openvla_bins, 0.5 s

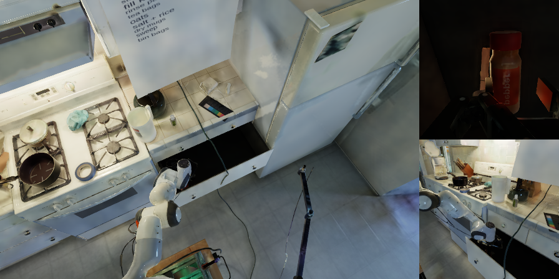R -171 307 1923, -5 47 88, 97 -21 16, 56. Camera 1436, 0 -46 -89

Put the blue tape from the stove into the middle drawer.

128 111 89 128 128 128 162
